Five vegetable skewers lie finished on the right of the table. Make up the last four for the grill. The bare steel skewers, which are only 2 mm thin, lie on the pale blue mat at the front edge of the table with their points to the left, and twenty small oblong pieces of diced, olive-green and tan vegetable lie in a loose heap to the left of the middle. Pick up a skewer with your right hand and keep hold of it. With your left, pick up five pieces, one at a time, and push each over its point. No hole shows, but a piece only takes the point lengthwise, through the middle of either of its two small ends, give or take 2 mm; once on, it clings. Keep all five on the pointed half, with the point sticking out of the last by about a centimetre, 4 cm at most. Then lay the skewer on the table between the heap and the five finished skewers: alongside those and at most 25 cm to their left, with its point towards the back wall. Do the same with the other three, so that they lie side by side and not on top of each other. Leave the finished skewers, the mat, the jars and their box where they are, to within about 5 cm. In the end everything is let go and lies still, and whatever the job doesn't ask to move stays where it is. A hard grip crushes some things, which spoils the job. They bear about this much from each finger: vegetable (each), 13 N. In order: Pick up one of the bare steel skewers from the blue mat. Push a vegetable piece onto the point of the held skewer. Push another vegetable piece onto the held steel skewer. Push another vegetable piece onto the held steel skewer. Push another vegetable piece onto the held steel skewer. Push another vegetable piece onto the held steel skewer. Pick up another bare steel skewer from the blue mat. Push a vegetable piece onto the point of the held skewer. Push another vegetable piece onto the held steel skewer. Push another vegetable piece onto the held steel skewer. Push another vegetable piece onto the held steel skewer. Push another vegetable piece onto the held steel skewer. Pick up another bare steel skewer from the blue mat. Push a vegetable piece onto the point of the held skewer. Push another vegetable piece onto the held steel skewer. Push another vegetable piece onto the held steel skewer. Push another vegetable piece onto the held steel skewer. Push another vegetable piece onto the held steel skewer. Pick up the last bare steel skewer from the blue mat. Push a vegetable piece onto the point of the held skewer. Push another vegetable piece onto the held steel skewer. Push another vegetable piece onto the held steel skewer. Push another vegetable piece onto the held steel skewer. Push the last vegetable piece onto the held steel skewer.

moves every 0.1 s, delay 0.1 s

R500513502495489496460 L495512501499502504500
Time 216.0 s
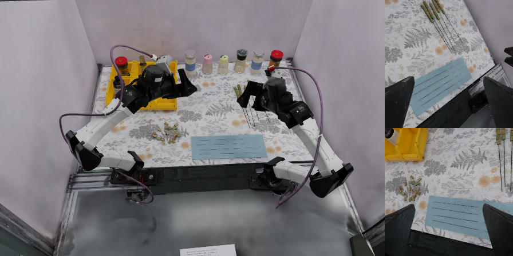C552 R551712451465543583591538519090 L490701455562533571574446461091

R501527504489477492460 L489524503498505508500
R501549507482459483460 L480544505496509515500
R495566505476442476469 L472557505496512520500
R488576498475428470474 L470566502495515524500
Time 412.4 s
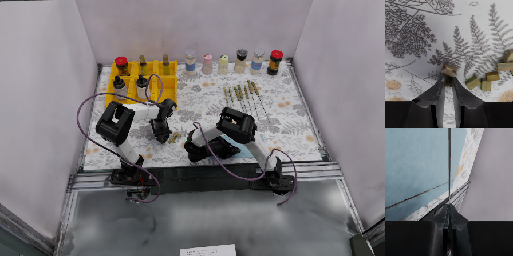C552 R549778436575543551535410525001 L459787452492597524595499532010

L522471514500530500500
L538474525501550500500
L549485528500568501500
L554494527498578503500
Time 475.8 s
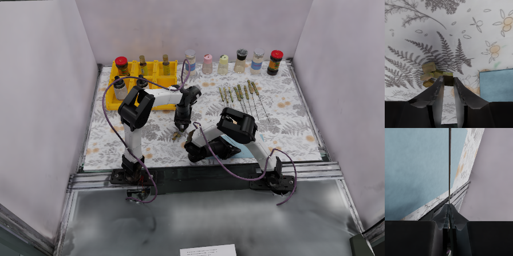C552 R549778435574543551535410526001 L483781465498598522599504489013

L560490537500582495500
L554491531499579496500
L549492526499576497500
L539493517498564497500
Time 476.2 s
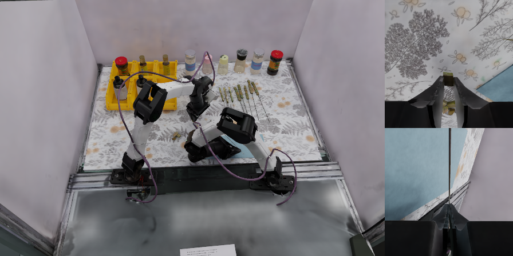C552 R549778435574543551535410526001 L500779481515598515561503421013

L531493510498553497500
L521495501498535497500
L515495496498522496500
L512495494498513495500
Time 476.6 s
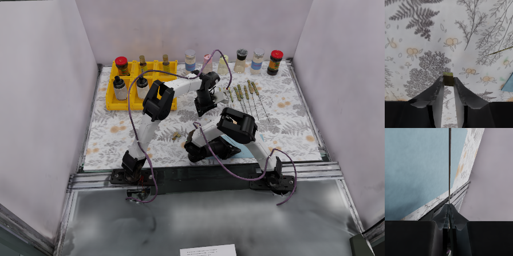C552 R549778435574543551535410526001 L506779487519598506520502402013

L512495495498508495500
L513494496499506494500
L513495497499504494500
L513495498499503495500
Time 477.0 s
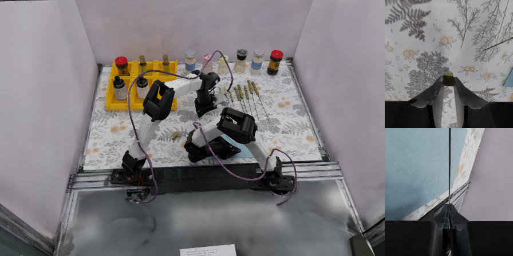C552 R549778435574543551535410526001 L506779485519598503513501401013

L511495500500502496500
L508496501500501497500
L502500500
L499502500
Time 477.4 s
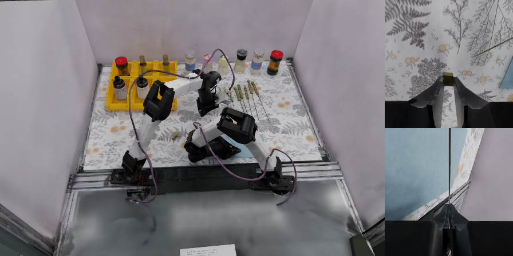C552 R549778435574543551535410526001 L509777485524597503511500401013

L498503501
L498502501
L498502501
hold
